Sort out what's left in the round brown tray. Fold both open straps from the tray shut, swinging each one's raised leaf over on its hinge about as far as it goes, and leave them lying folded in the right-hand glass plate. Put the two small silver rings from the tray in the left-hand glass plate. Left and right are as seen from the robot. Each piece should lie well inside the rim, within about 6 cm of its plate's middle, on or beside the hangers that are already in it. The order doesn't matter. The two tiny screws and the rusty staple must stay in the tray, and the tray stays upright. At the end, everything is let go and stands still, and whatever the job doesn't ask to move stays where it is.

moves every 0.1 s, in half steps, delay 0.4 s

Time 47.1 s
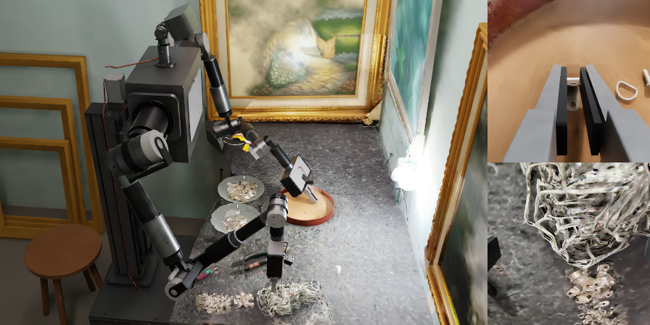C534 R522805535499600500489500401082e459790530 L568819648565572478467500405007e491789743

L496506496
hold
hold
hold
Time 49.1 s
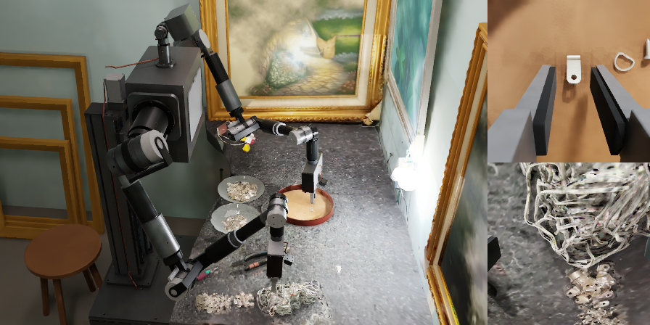C534 R522805535499600500489500401082e459790530 L565817648501600500467500406019e510772716

hold
L498500500500500500481
L498502500500500500481
L498506500e516492520
L496508502e521490526
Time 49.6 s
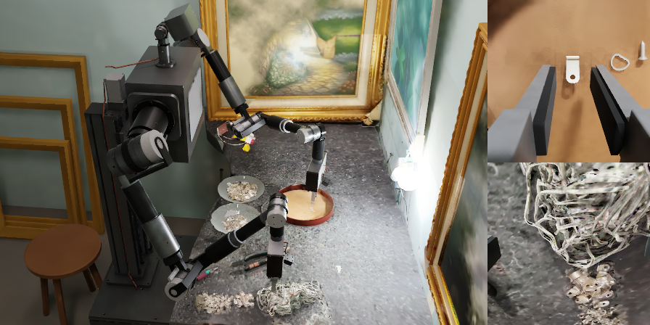C534 R522805535499600500489500401082e459790530 L566816649501600501468501405019e514767716

L497508508
L492506505
L492506503
L494508503e512494517
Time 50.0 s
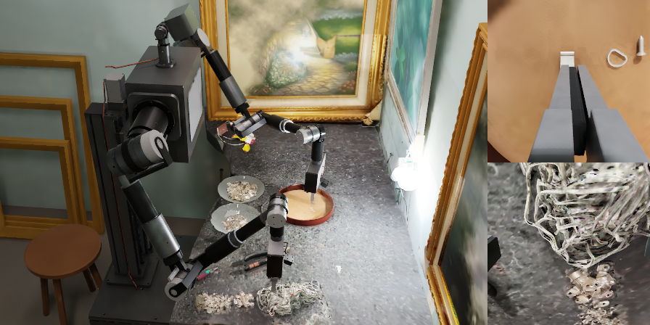C534 R522805535499600500489500401082e459790530 L565817649500600501468501405000e515767717

L496512502e514492519
L498514504
L498508502
L498508500
